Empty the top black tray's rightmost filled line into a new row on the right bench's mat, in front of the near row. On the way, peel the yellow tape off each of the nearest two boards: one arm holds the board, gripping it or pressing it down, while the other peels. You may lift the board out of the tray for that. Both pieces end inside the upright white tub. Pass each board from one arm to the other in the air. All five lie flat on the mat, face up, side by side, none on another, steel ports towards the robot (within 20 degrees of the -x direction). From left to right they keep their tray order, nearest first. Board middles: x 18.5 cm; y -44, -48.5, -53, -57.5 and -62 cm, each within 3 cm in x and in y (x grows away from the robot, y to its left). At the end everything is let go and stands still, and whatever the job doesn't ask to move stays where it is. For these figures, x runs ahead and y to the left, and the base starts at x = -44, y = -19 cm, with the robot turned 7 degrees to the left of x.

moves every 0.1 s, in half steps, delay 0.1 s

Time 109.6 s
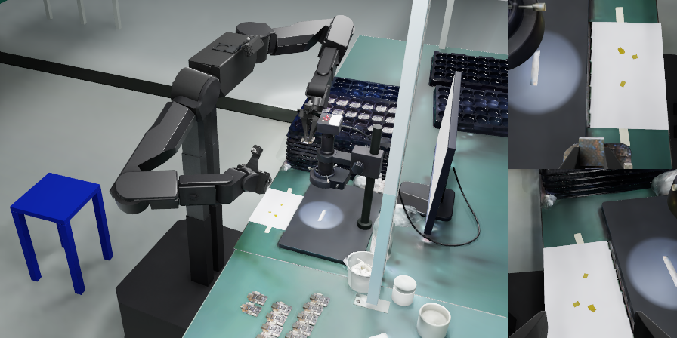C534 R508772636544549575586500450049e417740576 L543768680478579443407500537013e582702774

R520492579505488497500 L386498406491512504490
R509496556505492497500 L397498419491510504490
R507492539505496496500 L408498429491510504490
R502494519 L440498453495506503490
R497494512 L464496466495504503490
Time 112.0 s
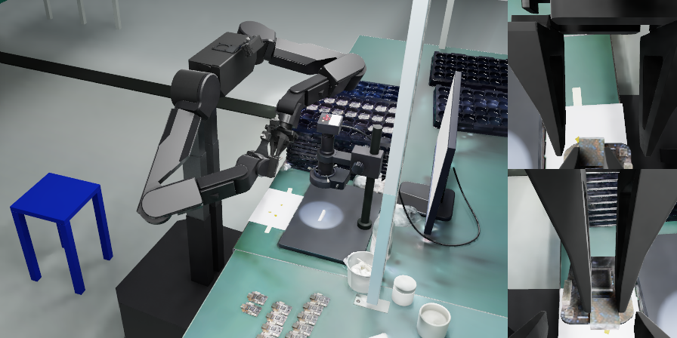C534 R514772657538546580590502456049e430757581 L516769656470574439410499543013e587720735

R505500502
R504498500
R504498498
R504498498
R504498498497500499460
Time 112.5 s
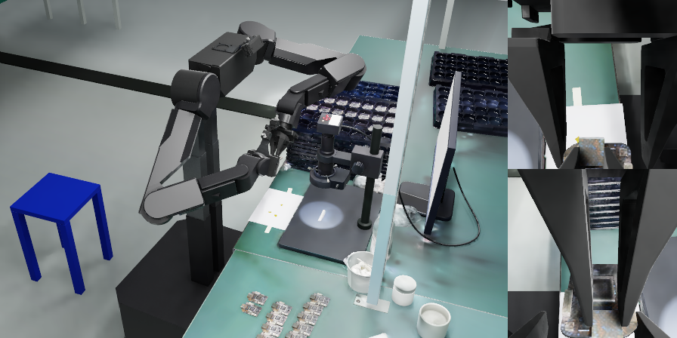C534 R514772658538546580590501457049e431758582 L516769656470574439410499543013e587720735

R502500499497500499460
R498500501499500498464
R498500501500500500464
R498500501500500500464
R498500501
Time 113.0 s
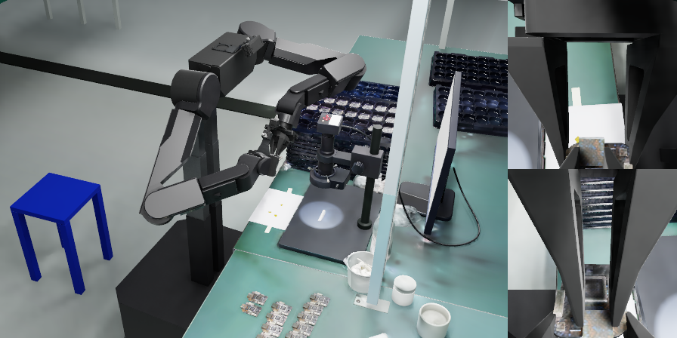C534 R515772658539547579590500456037e432758581 L515769657470574439410499544013e587720735

L499500498500500500504
L500500500500500500490
L500500500500500500495
L500500500500500500504
hold
hold
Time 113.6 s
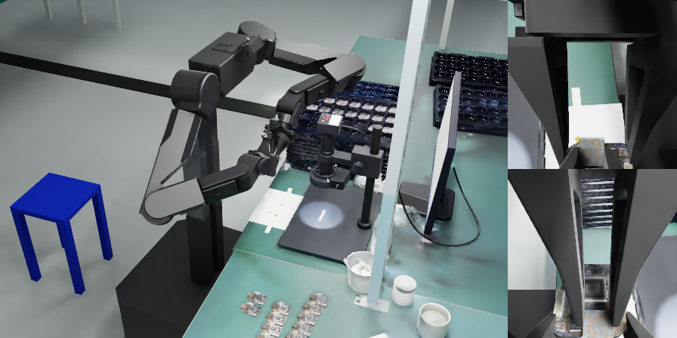C534 R515772658539547580590500456037e432758581 L515768657470574439410499544014e587720735

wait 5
L502498504
L503492505
R497500493 L513484518
R494498487 L522476527
R490500465501506502490 L544476545501498497500
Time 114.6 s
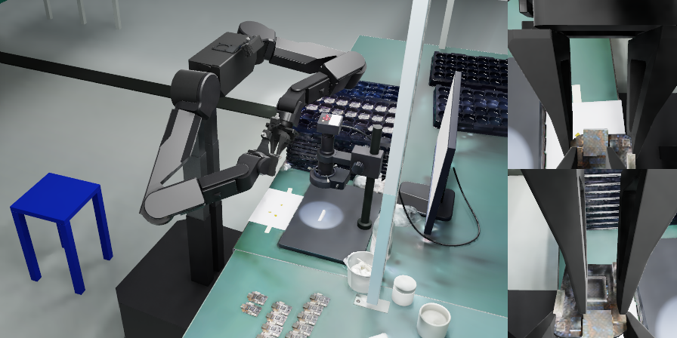C534 R515771658538546580590500457037e430757581 L517767659470574440410499543015e588718739

R482506444499512503490 L551478560504498498500
R476520412496524506490 L577488576505494497500
R476530394496534506490 L588494582505494496500
R475546374497544508490 L602504589509490496500
R479554364497552508490 L607508589509490496500
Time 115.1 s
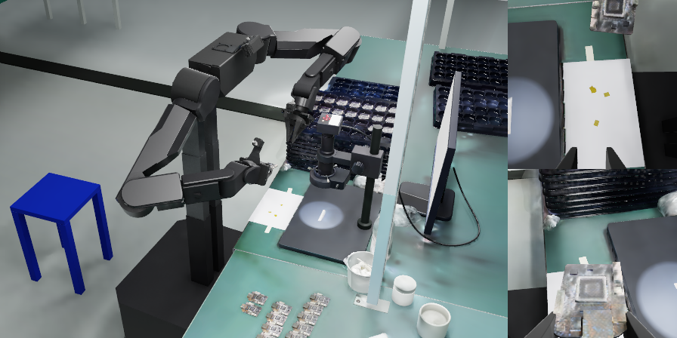C534 R510772643551544574582499443037e416746580 L532763676472576442410500544015e585706767

R477560356498556510490 L614510585509490496500
R476558356497556508490 L618510583509488496500
R477558354497556508490 L623508576507488497500
R475556355499556507490 L626506573507490497500
R473558356499558507490 L635506568507488497507
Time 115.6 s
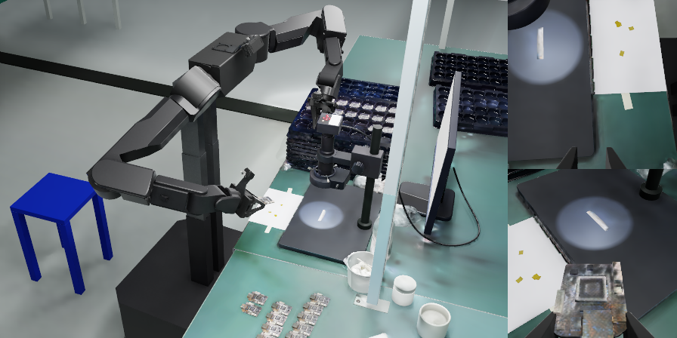C534 R505783611576547545551500414037e397736588 L557763697475581446410500543015e572696793

R468560355499558507490 L636504566507488497507
R467558356500556504490 L637504568507488497500
R467558356500556504490 L637502569506490495500
R464558355500558504490 L638502571506490495500
R467554356502558504490 L640500570506488495500
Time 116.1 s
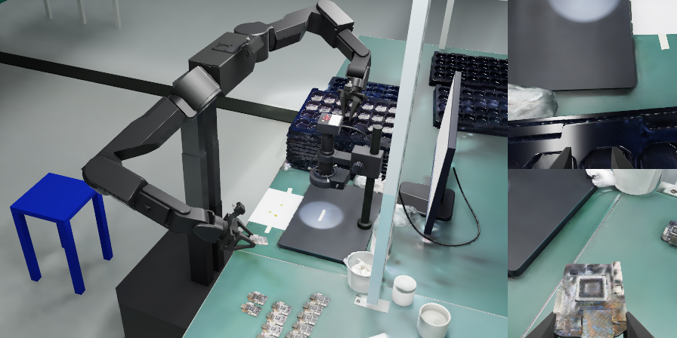C534 R499794579586550506508499400037e391740597 L585763714477583450409499541022e568692798

R471550356501556502490 L630504559506488495500
R477544354498554501490 L615508547506492495500
R475550368500548500490 L583526534504494498500
R475554383502540499490 L560542522502494499500
R480562408503528501490 L524564513
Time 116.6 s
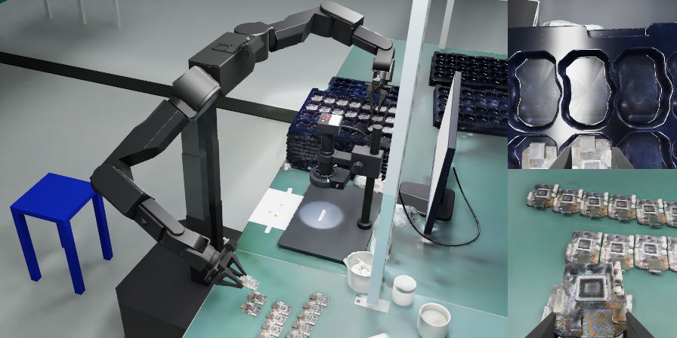C534 R493805549581551471467498406037e394749600 L611765727483586452407502536022e571693794

R485568427501520502490 L506566499
R488568448501512502490 L497560495
R490564465503508501490 L496552495
R491548476504506503490 L497534495
R493536481 L497524495
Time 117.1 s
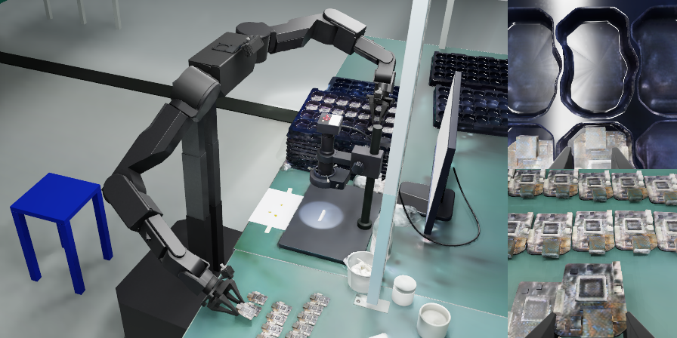C534 R491817536578551463458498409037e401755597 L613778728483586452406501535022e574699791

R497522488 L497514495
R499516489 L497512495
R498512492 L496510495
R500508491 L496510495
R500506491 L496510495
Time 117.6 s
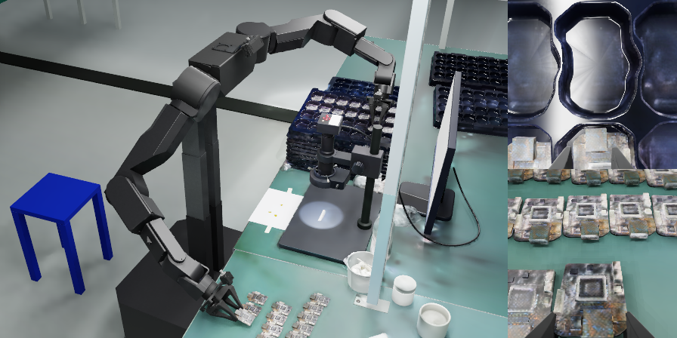C534 R490821535577551463457499410037e403756597 L613779728483586452406501535022e574700791

R500506491 L496510495
R500506491 L497508495
R500504496 L499504498
R499504498
hold
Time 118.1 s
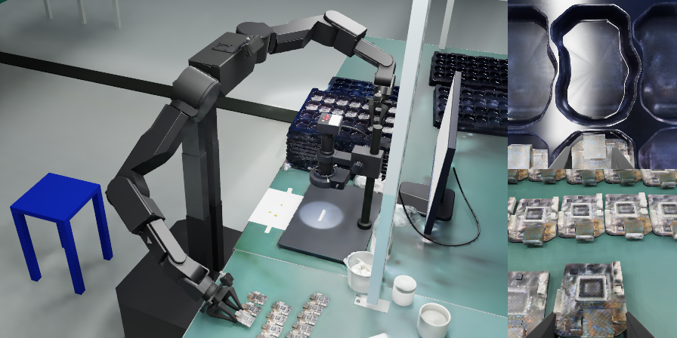C534 R490821535577551462456499410037e404757597 L612780728483586452407501536022e574700790

hold
hold
hold
L498508501
L496516502
L495520503
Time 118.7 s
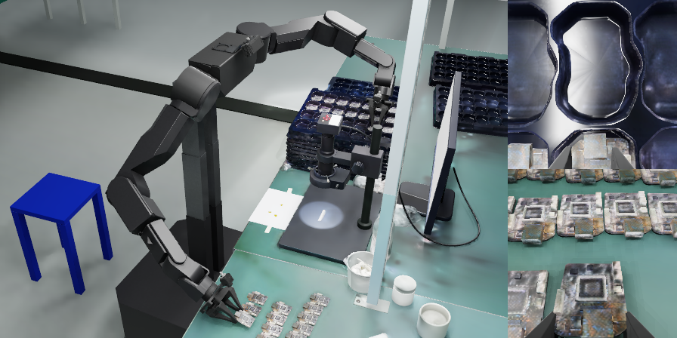C534 R490821534577551462456499410037e404757597 L612781728483586452406501535022e574701790

L494520501
L496516497
L496512497
L498510496
L499510498
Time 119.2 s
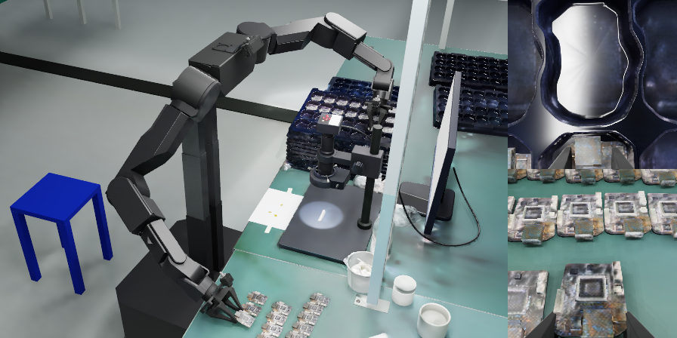C534 R490821534577551462456499410037e404757597 L612785728482586452406501535022e575702790

L499510498
L497508499
L497508499
L497508499
L497508499
L498508501
L496508502
L498506501
L496504502
R500500500500500500514 L498506501501500502485
